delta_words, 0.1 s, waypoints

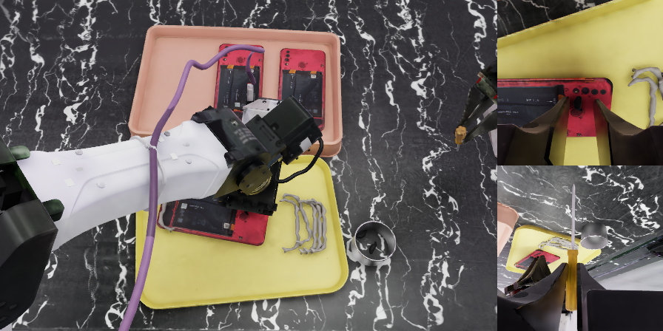R 295 555 323, -16 98 -11, 55 -1 -84, 10. L 2 682 273, 6 93 35, 98 0 -19, 27. Camera 710, 0 90 44, 100 0 0

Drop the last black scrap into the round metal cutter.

R left 1 tipaway 0 close 10 L left 2 down 3 away 1 ccw 1 close 1
